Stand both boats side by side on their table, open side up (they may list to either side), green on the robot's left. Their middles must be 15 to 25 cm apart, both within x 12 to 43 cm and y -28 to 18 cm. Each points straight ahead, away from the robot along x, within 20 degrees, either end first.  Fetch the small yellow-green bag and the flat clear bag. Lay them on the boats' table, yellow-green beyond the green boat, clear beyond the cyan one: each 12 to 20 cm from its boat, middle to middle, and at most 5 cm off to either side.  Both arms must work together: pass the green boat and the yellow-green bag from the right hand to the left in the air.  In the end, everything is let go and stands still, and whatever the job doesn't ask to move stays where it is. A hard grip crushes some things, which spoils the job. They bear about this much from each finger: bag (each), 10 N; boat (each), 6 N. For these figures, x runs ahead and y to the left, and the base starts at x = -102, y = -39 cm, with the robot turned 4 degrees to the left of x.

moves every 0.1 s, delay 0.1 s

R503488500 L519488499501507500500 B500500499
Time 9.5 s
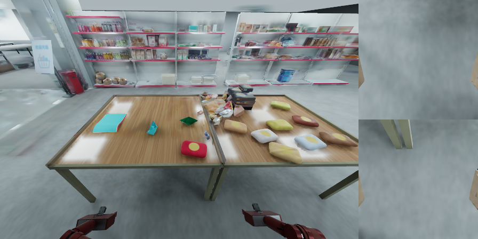C538 R603715312499587550600501500074e608642205 L399716310500586551600499503074e393642202 E500536

R503476500499501500500 L535472500503515501500
R504473500 L540469499504517500500
R504473499 L540470499504517500500
R505474499 L540470499503517501500
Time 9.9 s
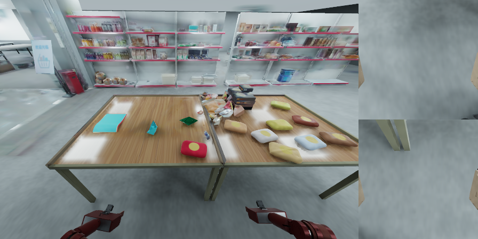C538 R606705312500587549600500499074e609642205 L415706310511584553598498482074e392642201 E500536

R504474500499501500500 L540470499503517501500
R503473500 L540470499504517501500
R504472500500501500500 L540469499504517501500
R505473500500501500495 L540469499504516500500
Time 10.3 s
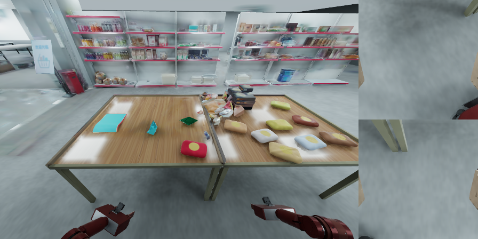C538 R609693312502588548600499498074e612642206 L433694308525582552590500457074e391642203 E500536

R504474500499501500495 L540469500504516500500
R504473500 L540470499504517501500
R504473501 L540469500504517501500
R504473500 L540469500504517500500
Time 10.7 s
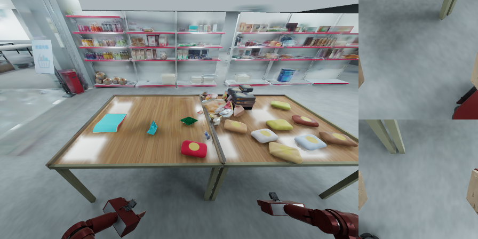C538 R612681312503588548600498496070e615641210 L451681307537580547577502436074e392642211 E500536

R504473500500501500500 L540469500504517500500
R505473501 L540470499504516500500
R505473501499501500500 L541469499504516500500
R504473500499501500495 L541469499504517501495
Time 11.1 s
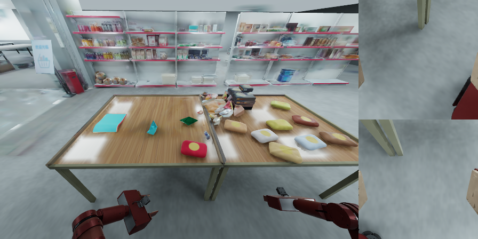C538 R615669312505588547600498495070e618640216 L470669306549577540558505419074e396641224 E500536

R504473501500500500495 L541469500504517501495
R504477501 L535473500504515500500
R503480501499501500500 L530476500504512500500
R501486500 L520484501502508500500
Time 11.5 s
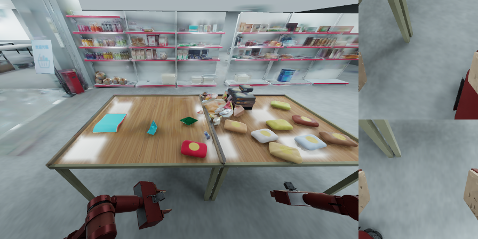C538 R618657312506588547600497493065e621639223 L487657305558576530537508408070e402638237 E500536

R499491500 L513489502502506500500
R498497500 L505494501502503501500
R498500501 L500498501
R497501500 L499500502
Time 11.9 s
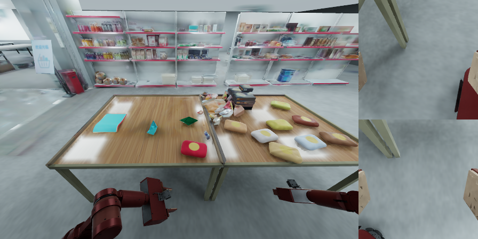C538 R619654312507588546600497492065e622638226 L492653304560575527531509405070e405636242 E500536

R497502500 L499499502
R497502500 L498499502
R497501500 L498499502
hold
B505500500
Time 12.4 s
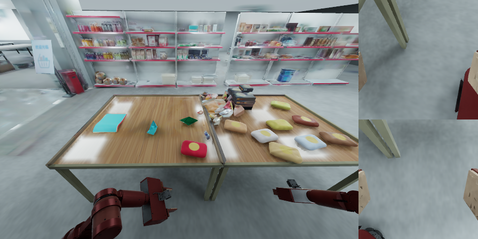C538 R619654312506588546600497492065e622638227 L492653304560575527530510405070e405636243 E500536

B510501501
B515501501
B518501501
B519502501
B519502502
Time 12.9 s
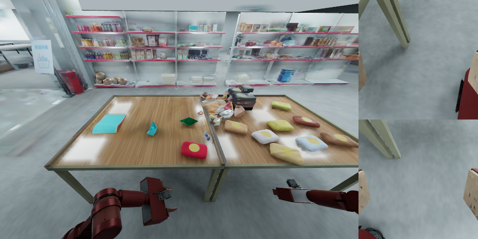C536 R625649313506588546600497493065e628633228 L498648305560575528531510405070e411631243 E500536

B519502502
B519502502
B518502501
B518503502
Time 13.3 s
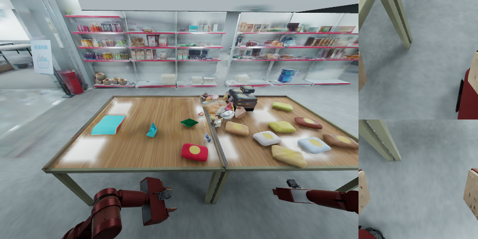C537 R618652316506588546600497494065e622636231 L492651307560575528532510406070e405634244 E500536

B518503502
B519503502
B519503502
B519502502
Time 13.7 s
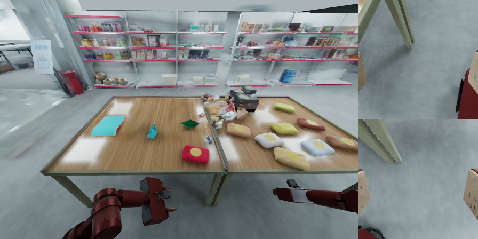C537 R623652314506588546600497493065e626636228 L497651306560575528531510405070e410634244 E500536

B519502502
B519502502
B519502501
B519503501
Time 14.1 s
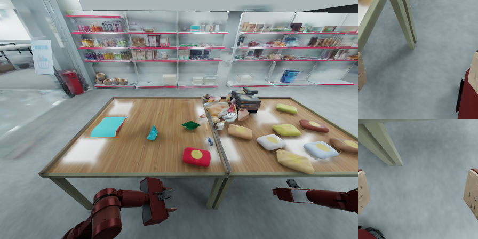C536 R622650314506588546600497493065e625635228 L496649305560575528531510405070e409632243 E500536

B519503502
B519503502
B519502502
B519502502
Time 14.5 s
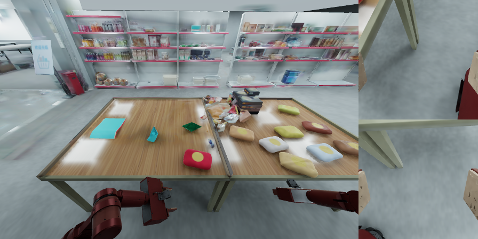C536 R618653316506588546600497494065e621637231 L491652307560575528531510406070e405635245 E500536

B519502502
B519503502
B519503502
B519503502
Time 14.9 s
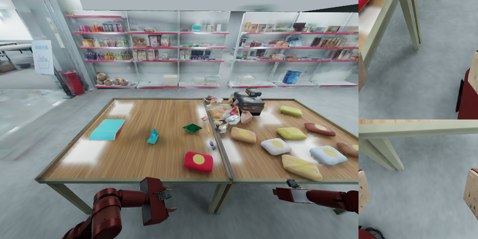C537 R619651316506588546600497493065e623635230 L492649307560575528531510406070e406632245 E500536

B519502502
B518502501
B518502502
B519502502
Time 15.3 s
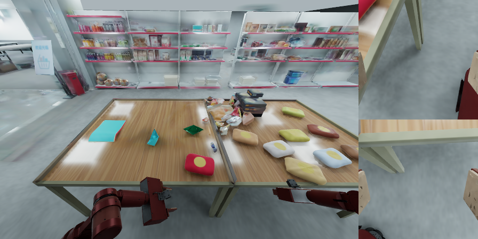C537 R620653313506588546600497492065e623638227 L493652306560575527530510405070e406635244 E500536

B519503502
B519503502
B519503502
B519502502
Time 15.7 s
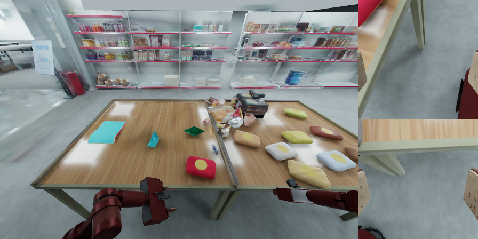C537 R620657310505588546600497494065e624641225 L493656300560575528532510406070e407639237 E500536

B519502502
B519502502
B519502501
B519503502
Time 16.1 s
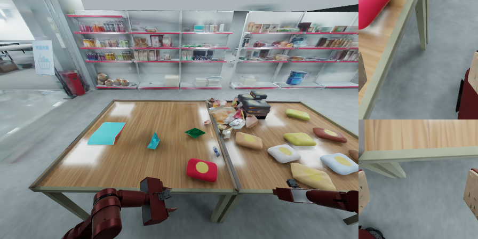C536 R619653316506588546600497494065e622637230 L492652307560575528531510406070e405635244 E500536

B519503502
B519503502
B519502502
B519502502
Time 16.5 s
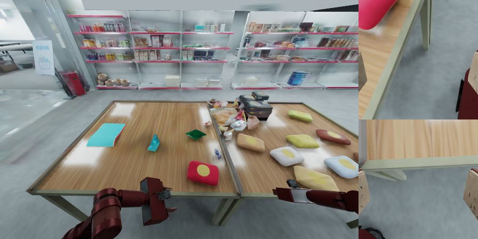C536 R617652313506588546600497494065e621636228 L490650304560575528531510406070e404633242 E500536

B519502502
B519502502
B518503502
B518503501
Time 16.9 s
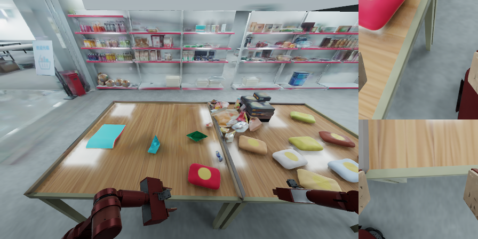C537 R619651315506588546600497492065e621635229 L492650308560575527530510405070e405633246 E500536

B518503501
B519502502
B519502502
B519502502
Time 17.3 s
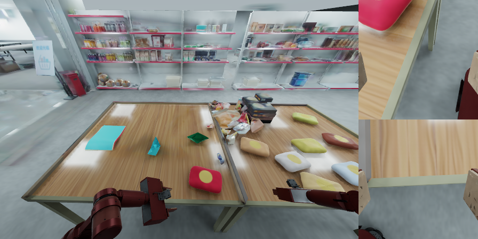C536 R618653315505588546600497494065e622637230 L491652305560575528532510406070e405635242 E500536

B519502502
B519502502
B519503502
B519503502
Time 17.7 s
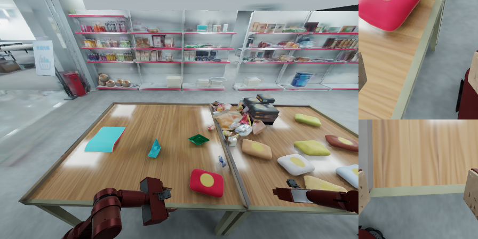C536 R621650315506588546600497494065e625634229 L495649306560575528531510406070e408632243 E500536

B519503502
B519502502
B519502502
B519502502
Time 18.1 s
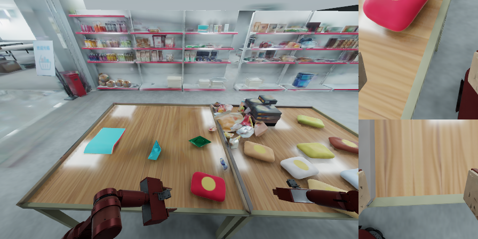C536 R621652315506588546600497493065e625636230 L495651307560575528531510405070e408634245 E500536

B519502501
B519503501
B519503502
B519503502
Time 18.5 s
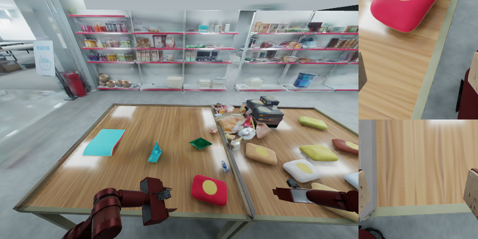C536 R620650316506588546600497494065e624635230 L493649306560575528532510406070e407632243 E500536

B519502502
B519502502
B519502502
B519502502
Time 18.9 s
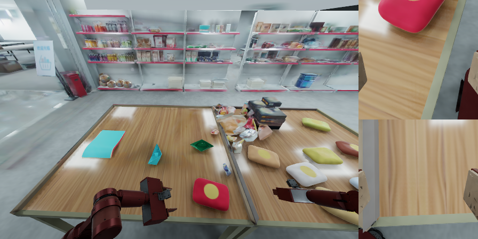C536 R621652315505588546600497494065e625637229 L494651305560575528532510406070e408634242 E500536

B519503502
B519503502
B519503502
B519502502
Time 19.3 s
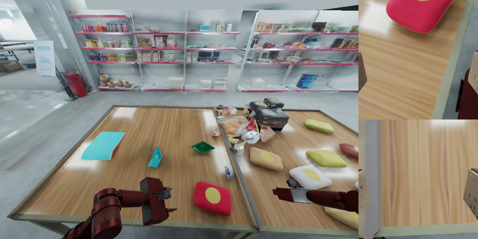C537 R619652315506588546600497494065e623636230 L493651306560575528531510406070e406633244 E500536

B518502502
B519502502
B519502502
B519502501
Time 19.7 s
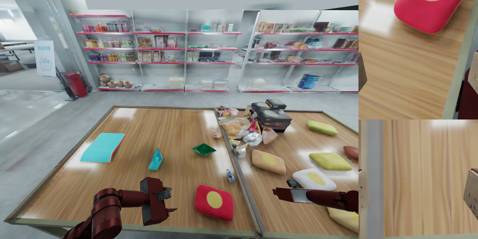C536 R617653316506588546600497493065e620637230 L490652308560575528531510405070e403634246 E500536

B519502501
B519503502
B519503502
B519503502
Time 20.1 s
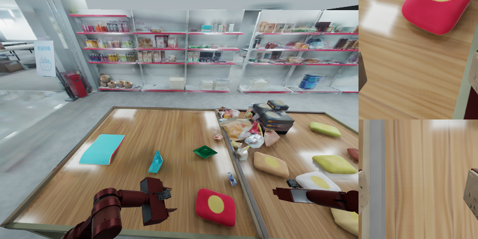C536 R617650315506588546600497493065e620635229 L490649307560575527531510405070e403632245 E500536

B519502502
B519502502
B519502502
B519502502
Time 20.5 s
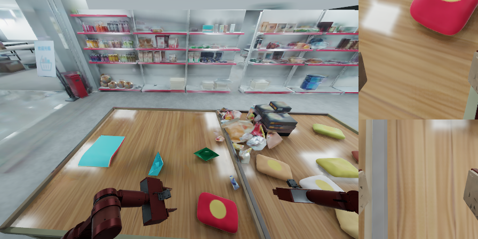C536 R620651316506588546600497493065e623635230 L493650307560575528531510406070e406633244 E500536

B519503502
B518503502
B518503502
B518502502
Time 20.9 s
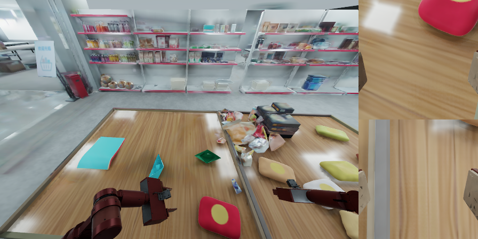C537 R620652311506588546600497493065e624637225 L494651302560575528531510406070e407634239 E500536

B519502502
B519502501
B519502501
B519503502
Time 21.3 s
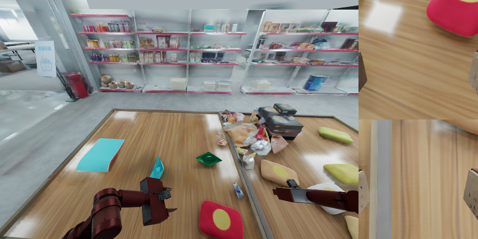C536 R619651320506588546600497494065e623635234 L493650311560575528531510406070e406633248 E500536

B519503502
B519503502
B519502502
B519502502
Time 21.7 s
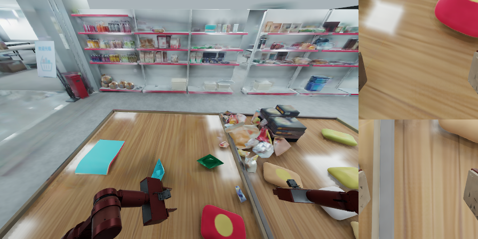C536 R615647317506588546600497493065e619631231 L489646308560575528531510406070e402629245 E500536

B519502502
B519502502
B519502502
B519502502
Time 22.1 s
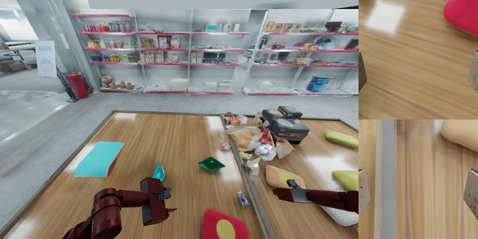C537 R621652314506588546600497493065e624636228 L494651306560575528531510405070e407633244 E500536

B519503502
B519503502
B519503502
B519502502
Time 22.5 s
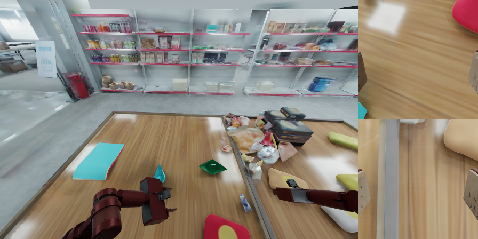C536 R619654313506588546600497493065e622638227 L492653305560575527530510405070e405635243 E500536

B519502502
B519502501
B519502501
B519503502
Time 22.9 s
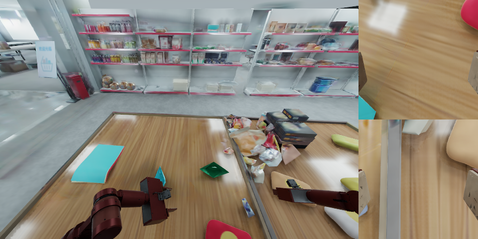C536 R619657316506588546600497493065e622641231 L492656308560575528531510406070e405639245 E500536

B519503502
B519503502
B519502502
B519502502
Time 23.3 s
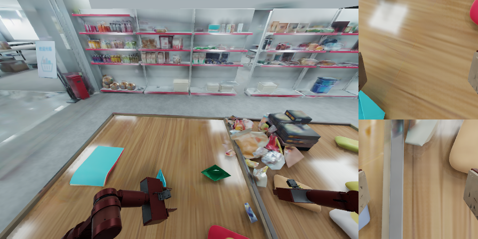C537 R618651315506588546600497494065e622635230 L492650306560575528531510406070e405633243 E500536

B519502502
B519502502
B519502502
B519502502
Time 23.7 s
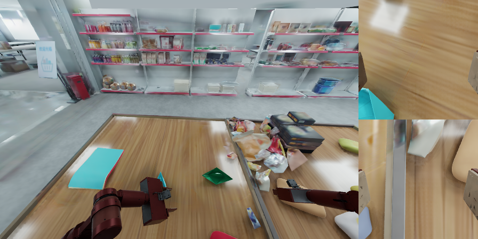C536 R618654317506588546600497493065e621638231 L492652309560575528531510405070e405635246 E500536

B519503502
B519503502
B519503502
B519502502
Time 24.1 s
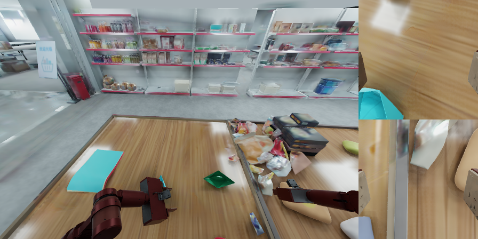C537 R618651315506588546600497493065e622635229 L492650306560575528531510406070e405633243 E500536

B519502501
B519502501
B519502502
B519502502
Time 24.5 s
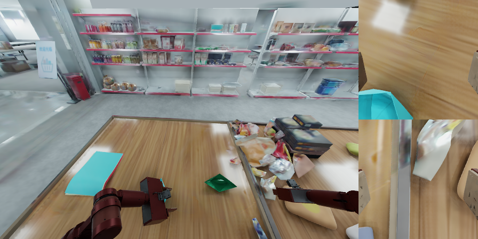C537 R620653314506588546600497494065e624637228 L494652305560575528532510406070e407635242 E500536

B519503502
B519503502
B519503502
B519502502
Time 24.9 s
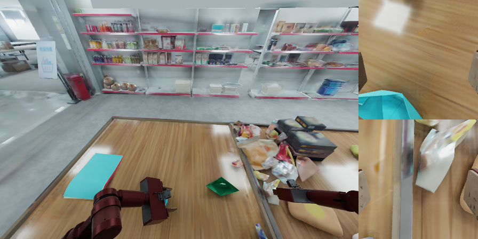C537 R621651313506588546600497493065e624635228 L494650305560575528531510405070e407633243 E500536

B514502501
B509501501
hold
hold
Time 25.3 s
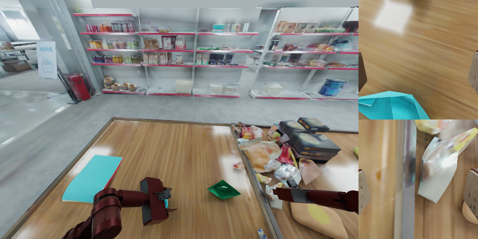C536 R617653316506588546600497494065e621637230 L491652307560575528531510406070e404634244 E500536

hold
hold
E500608
E500608
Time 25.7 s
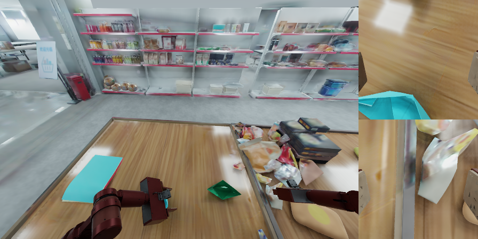C536 R617653316506588546600497494065e621637230 L491652306560575528531510406070e404634244 E500539

E500561
E500514
hold
hold
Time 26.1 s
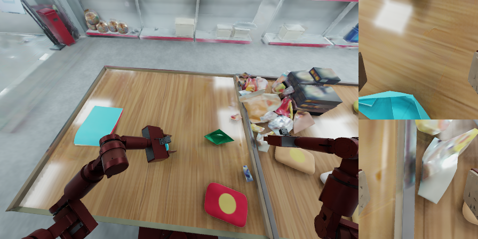C558 R616645312506588546600497493065e618629225 L489643304560575528531510405070e402626242 E500558

R503506501501501500500e499501495
R511518504502505501500e495504486
R519533504502509501500e490506478
R524541501501511499500e488506474
R523539497501510498500e489504476
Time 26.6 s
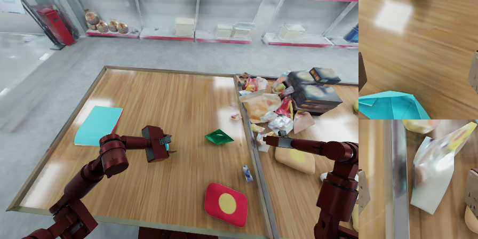C558 R621654314510587548599498484065e616630219 L489643304560575528531510405070e402626242 E500558

R516526495501506499500e492503483
R506510497e497501493
R501502499
hold
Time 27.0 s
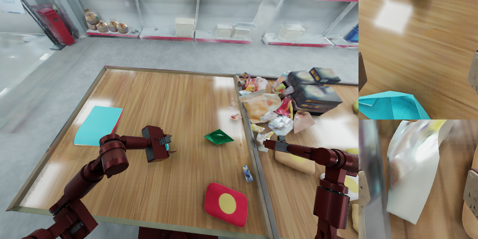C558 R627663312515587548597497476065e613631213 L489643304560575528531510405070e402626242 E500558

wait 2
R500506502
R501512503
R501513503
R501509502
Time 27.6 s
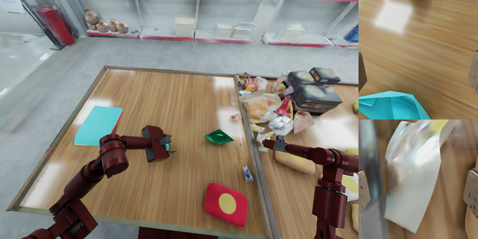C558 R627666314515586548597497476065e613631213 L489643304560575528531510405070e402626242 E500558

R501508502
R500509503
R500508503
R501508502
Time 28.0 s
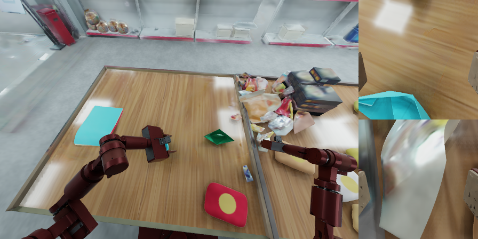C558 R627670315515586548597497476065e612632213 L489643304560575528531510405070e402626242 E500558

R501507501
R500506501
R501506502
R501506501
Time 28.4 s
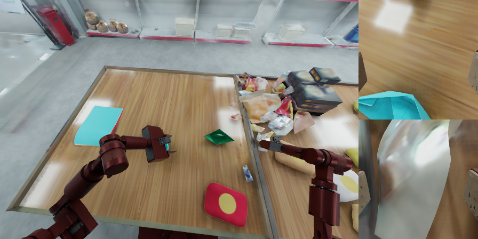C558 R628672316515586549597497476065e612632212 L489643304560575528531510405070e402626242 E500558

R501505501
R501505501
R502504499
R503503498
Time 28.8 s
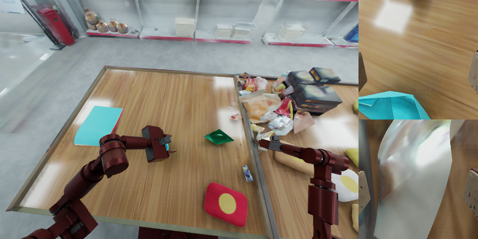C558 R628673317515585550597498475065e612632213 L489643304560575528531510405070e402626242 E500558

R503503498
R503503498
R504503498
R504502497
